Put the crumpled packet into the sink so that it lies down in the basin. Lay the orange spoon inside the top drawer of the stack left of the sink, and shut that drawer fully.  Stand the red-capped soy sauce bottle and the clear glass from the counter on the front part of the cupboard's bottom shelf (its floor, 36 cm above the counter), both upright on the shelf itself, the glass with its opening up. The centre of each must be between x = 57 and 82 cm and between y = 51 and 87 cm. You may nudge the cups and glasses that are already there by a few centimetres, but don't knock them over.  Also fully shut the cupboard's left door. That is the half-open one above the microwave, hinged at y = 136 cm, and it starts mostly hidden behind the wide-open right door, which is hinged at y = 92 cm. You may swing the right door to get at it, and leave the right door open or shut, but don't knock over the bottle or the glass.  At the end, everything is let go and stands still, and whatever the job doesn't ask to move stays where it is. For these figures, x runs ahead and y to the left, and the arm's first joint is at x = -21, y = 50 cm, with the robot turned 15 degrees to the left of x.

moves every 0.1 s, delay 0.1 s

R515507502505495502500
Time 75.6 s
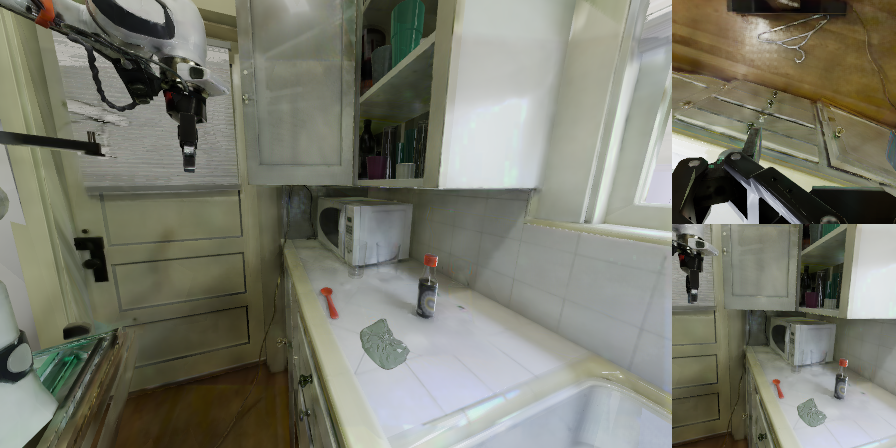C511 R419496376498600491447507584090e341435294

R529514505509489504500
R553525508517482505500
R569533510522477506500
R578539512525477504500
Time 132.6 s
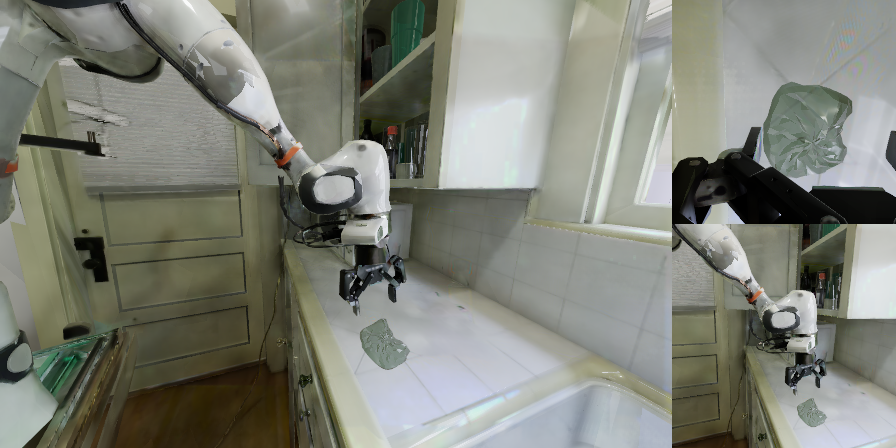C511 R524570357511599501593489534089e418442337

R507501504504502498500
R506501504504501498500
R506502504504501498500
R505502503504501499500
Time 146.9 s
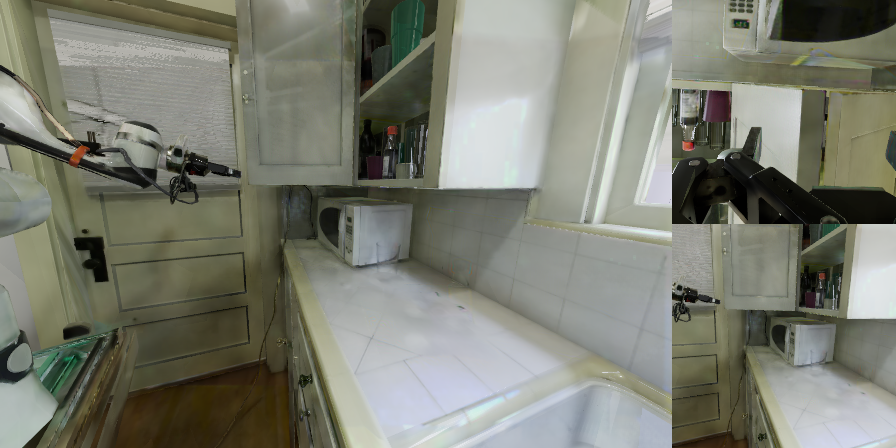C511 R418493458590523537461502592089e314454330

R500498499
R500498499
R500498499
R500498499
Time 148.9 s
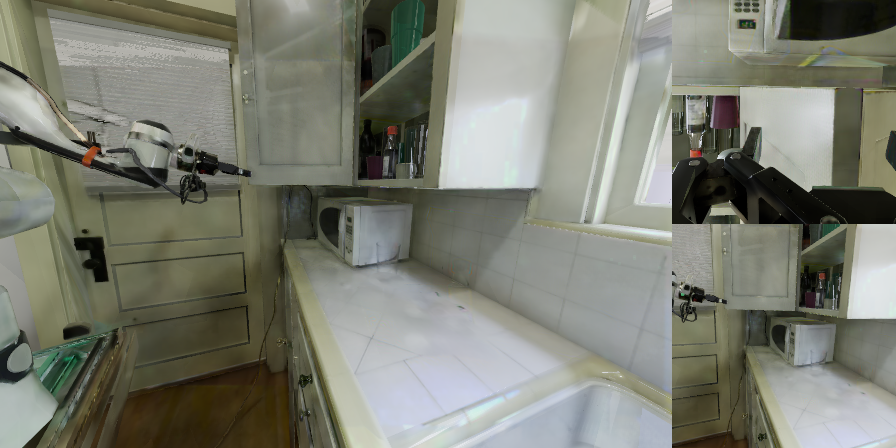C511 R431493456590524536463499593089e314455335

R509499483
R500499482499501499500
R497499479
R497499477499501499500
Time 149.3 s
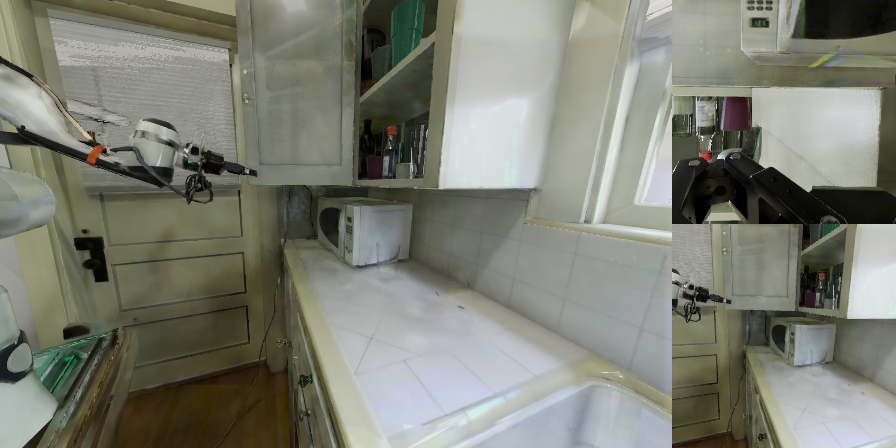C511 R434493452590525535464499593090e315455336

R498500468499503500500
R500500461498505501500
R504501444498508502500
R507501430497511504500e498493448
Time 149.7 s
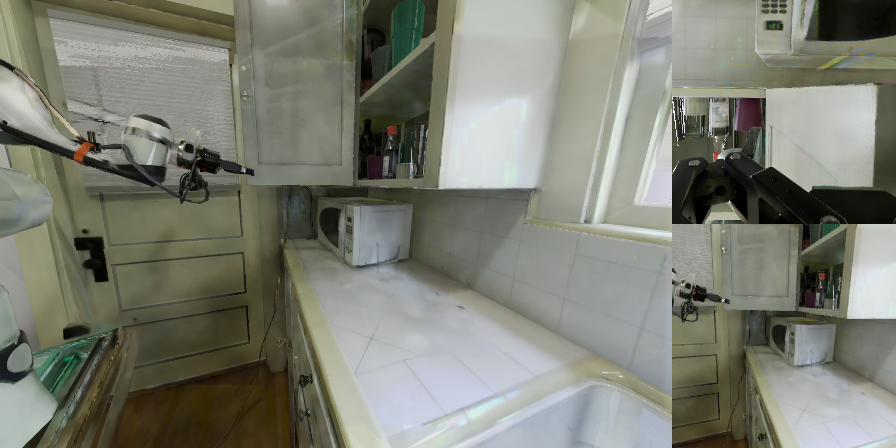C511 R435492443591526532467499594090e314454328

R512503420497513505500
R516505415497514506500
R521505416497515506500
R524506418497515506500
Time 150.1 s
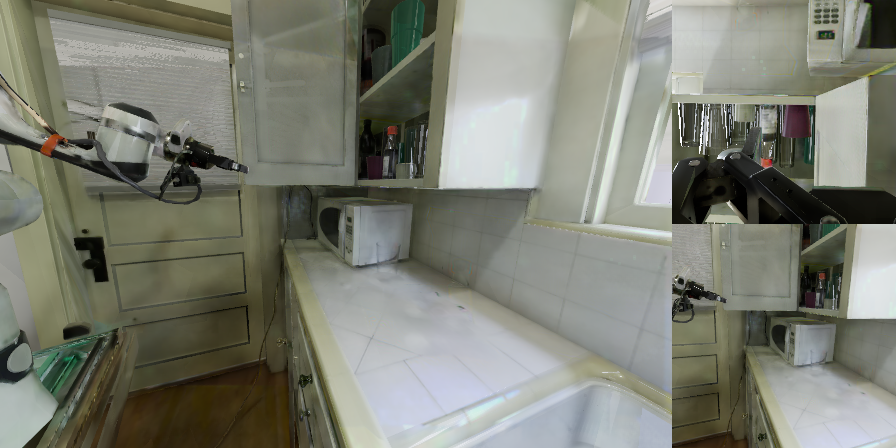C511 R439492424593531522478499597090e313452317

R521506432497513506500
R518506446497510505500
R509505466498506503500
R503505481498504501500
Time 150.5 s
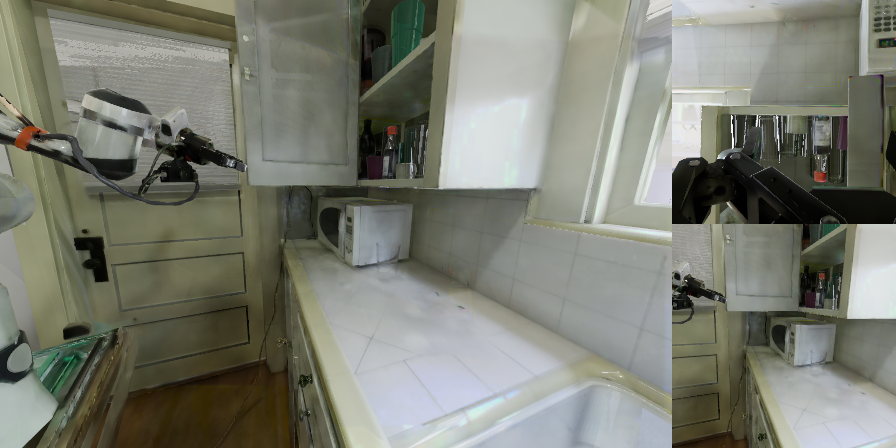C511 R446492404592537510490498599090e314452308

R498505489498502500500
R497505493
R496504493
R496505494
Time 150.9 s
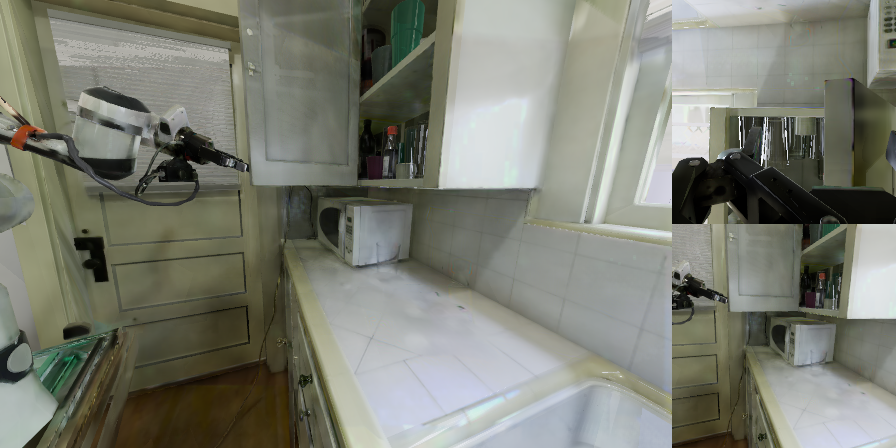C511 R447492403592537509491498600090e314452307

R497504495
R498502497
R499501498
hold
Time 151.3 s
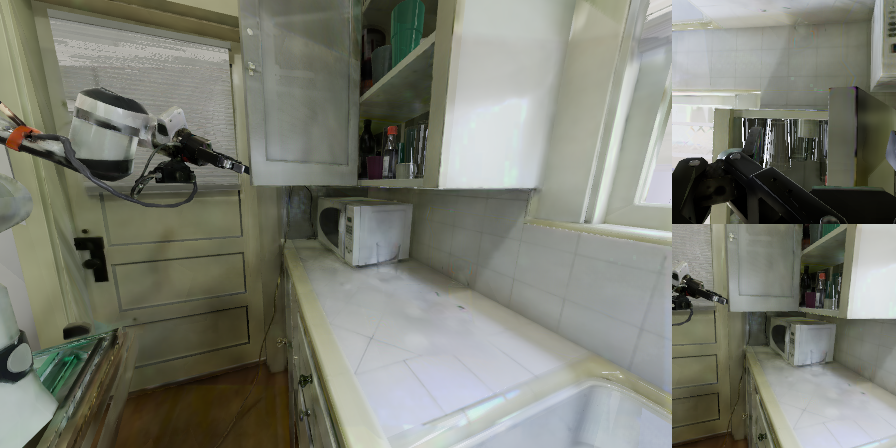C511 R445493402592537508491500600090e314452306

hold
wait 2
R487499493
R473499486
R460500500493499499500
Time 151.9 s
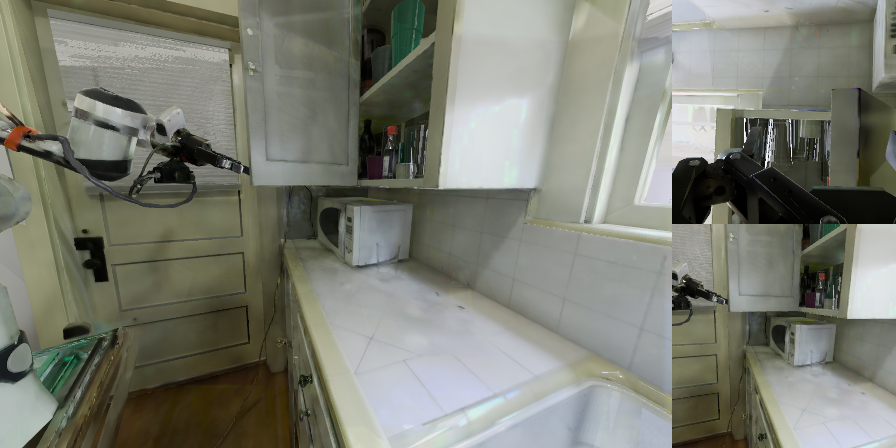C511 R444493400592538507492501600090e314453303

R452500516486497498500
R462501547482494498500
R475501574480493499500
R489503593484492502460
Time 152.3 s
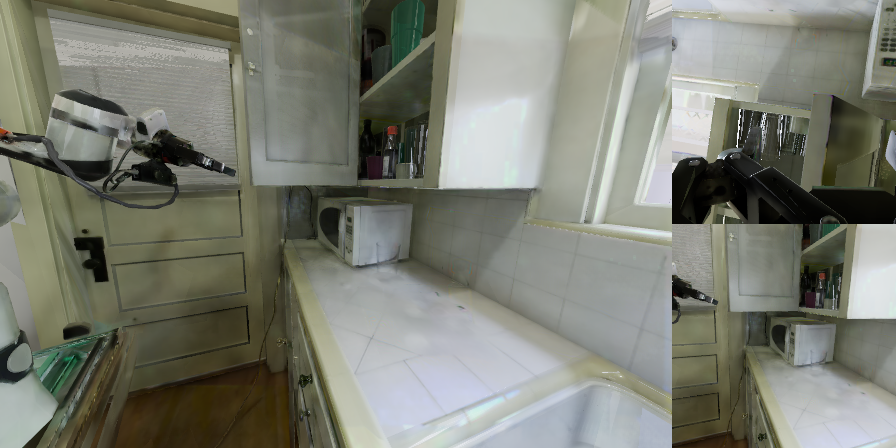C511 R431493405593535507488514598090e314454298

R500506605488492506460
R508505611494491509460
R510502615499489510460
R510499618506487511460
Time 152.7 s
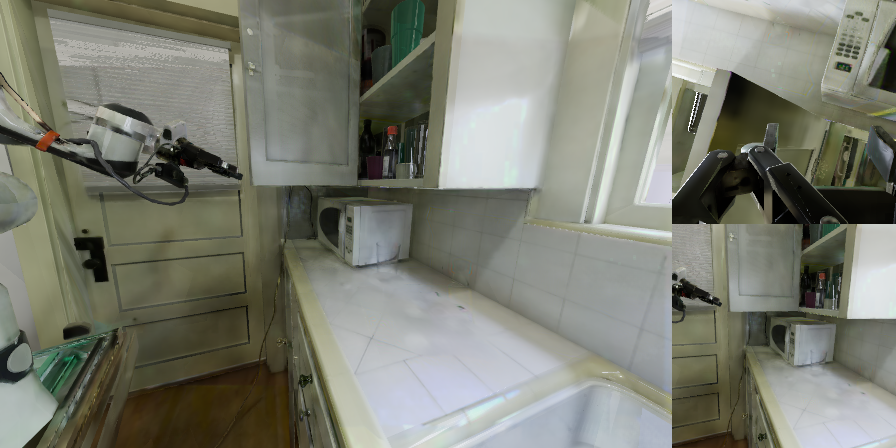C511 R428494430592537510480525595063e320446318

R510497619511486512460
R511493619516487512460
R511490618520487512460
R515486611520489509470
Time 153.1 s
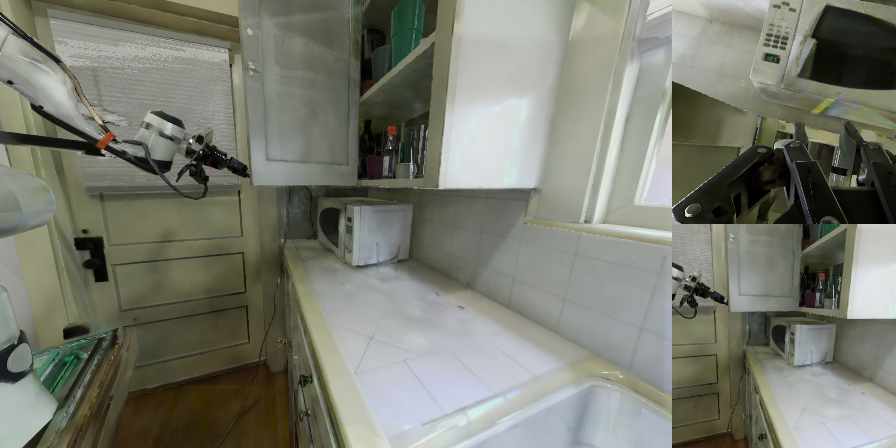C511 R431495461586544523466518592025e332441338

R518483603518490507479
R524483589514493503488
R527484579512495500500e527526557
R533485556509497498500e520524545
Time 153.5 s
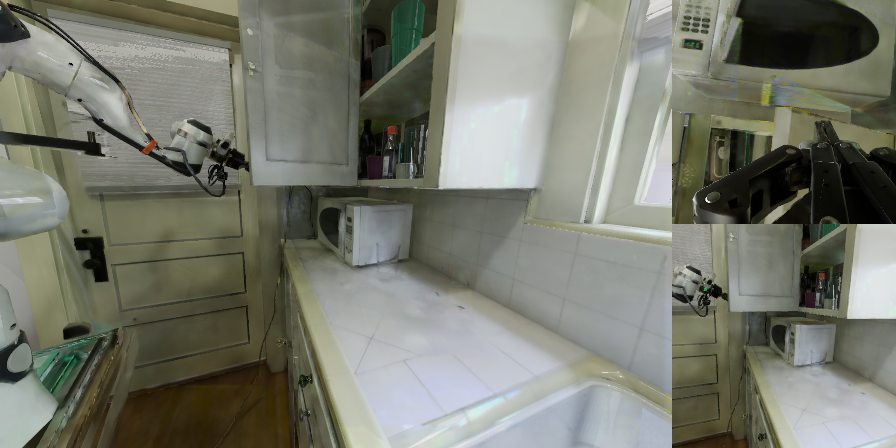C511 R438494489581546537456504590000e344444357

R538486539507497497500
R536488522505498497500
R532488512504499498500
R526486507504500499500
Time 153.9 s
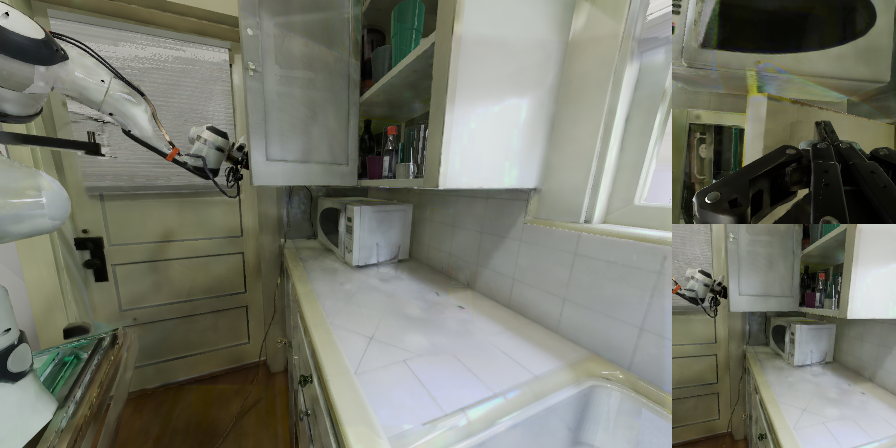C511 R447494495582543539456503590000e348448365

R522486506504500500500
R521486505505499500500
R523486504505499500500
R531486501504501500500
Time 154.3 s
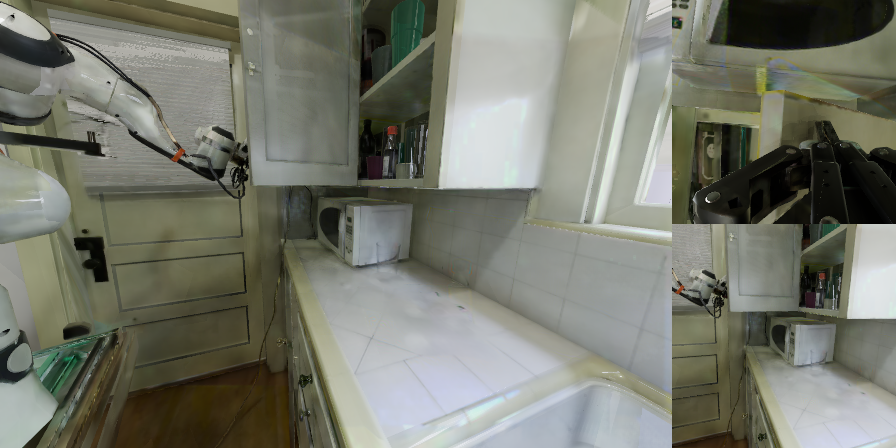C511 R453494493583542537457503590000e350449366

R539487498504503500500
R554487495504505500500
R567487493504506500500
R576487496504508500500
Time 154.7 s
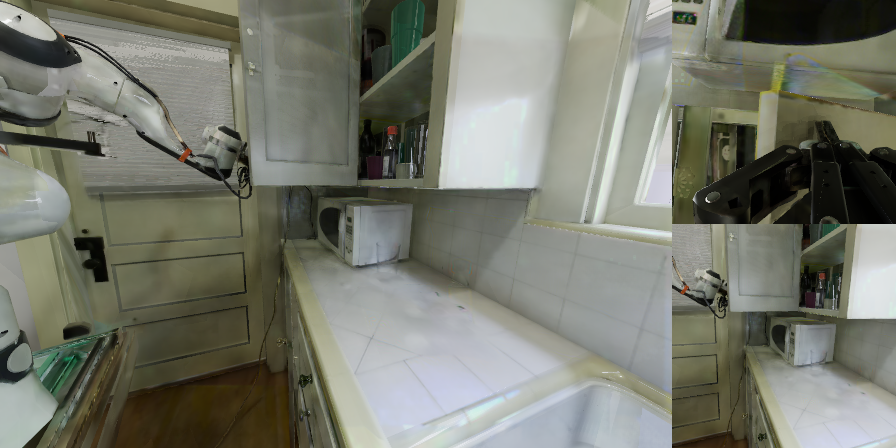C511 R464494489584543533462504593000e354449368

R581487499504508499500e537518529
R582487505504508499500e542524532
R581487510504509498500
R579487518504509498500
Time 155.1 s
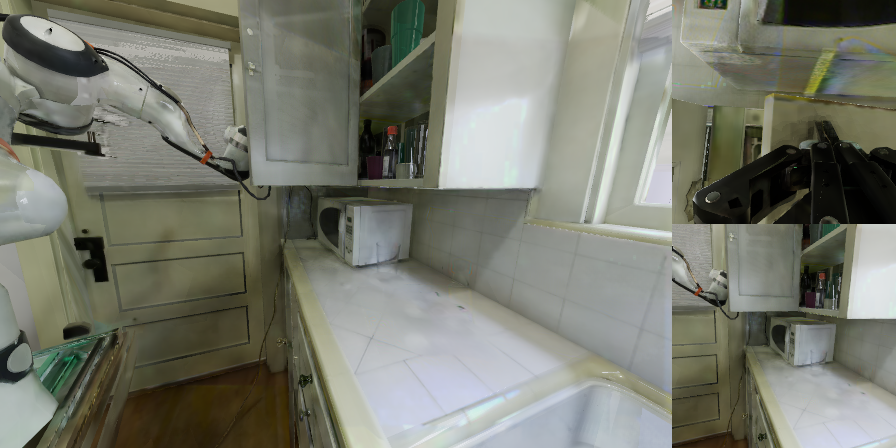C511 R484494485586544526470503595000e363452373

R578487522504509497500
R567485523504508497500
R557484523504506497500
R541483521504504497500
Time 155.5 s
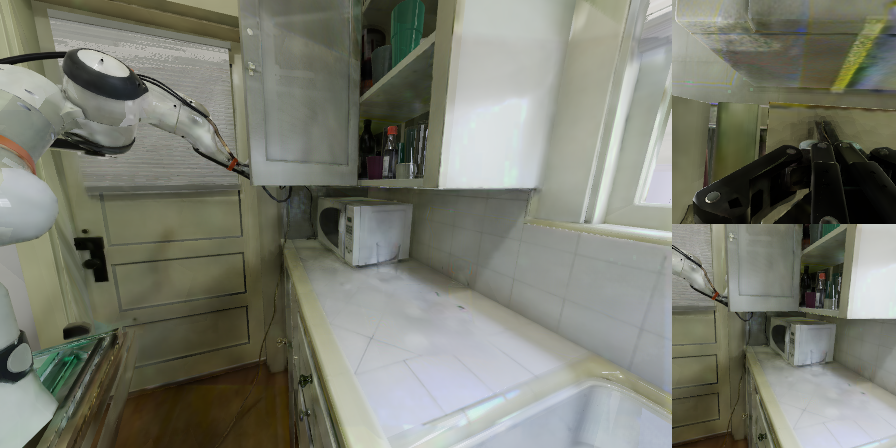C511 R504496486588543518479503598000e376461381

R529481520504502498500
R520480517504501498500
R517478515504500498500
R515478512504500498500
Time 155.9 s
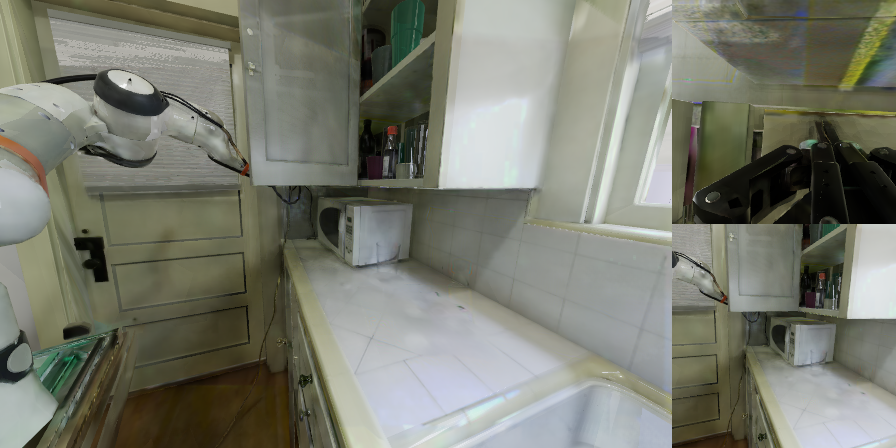C511 R512497489589543515482503598000e384467385

R515478511504500499500
R514478509504500499500
R514478509504499499500
R513478508504499499500
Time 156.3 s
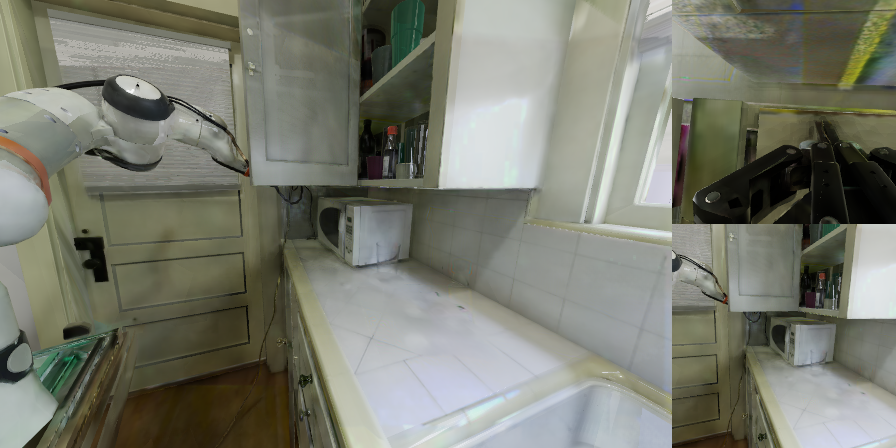C511 R514497490589543515482504598000e386469385

R512479507505500499500
R511479506505500499500
R510479506505500499500
R509479505505500499500
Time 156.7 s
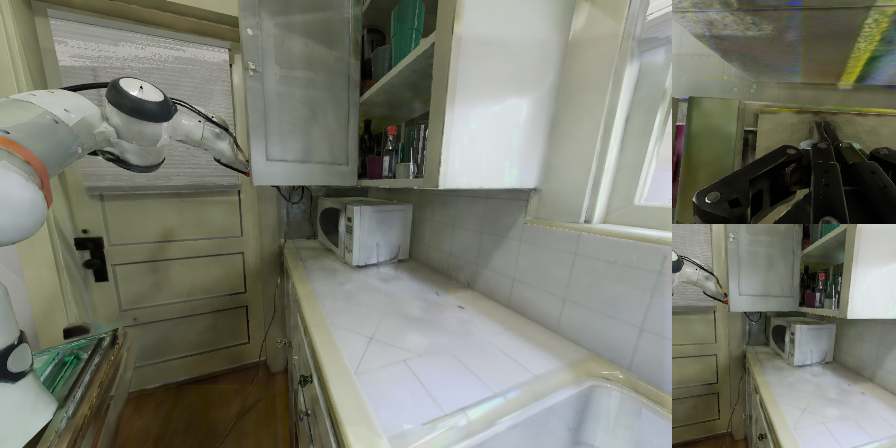C511 R515497491589543515482504598000e388470385

R508478505504500499500
R508478505504500499500
R507480505504499499500
R505485504503499499500
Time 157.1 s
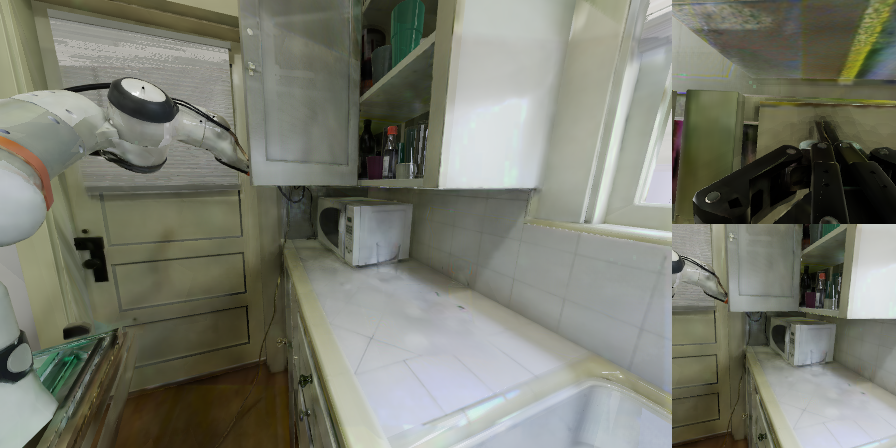C511 R517494491589542516482502598000e389470385

R502491504
R500494502
R501496501
R501498500
